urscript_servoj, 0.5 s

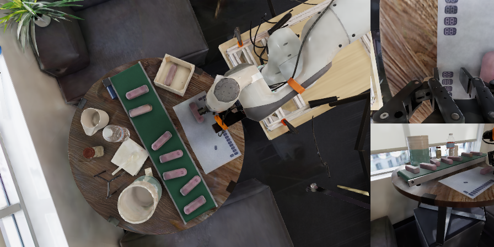R joints 0 -34 4 -158 1 125 92, 347 20 20, 0 0 -100, 100 3 0, 33. Camera 510 96 963, -3 -7 -100, -89 45 0
servoj([0.0048, -0.5892, 0.0613, -2.7562, 0.0205, 2.1757, 1.6013])
rq_move(154)

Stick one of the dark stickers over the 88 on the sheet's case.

servoj([0.0047, -0.5779, 0.0623, -2.7722, 0.0208, 2.2028, 1.6017])
rq_move(170)
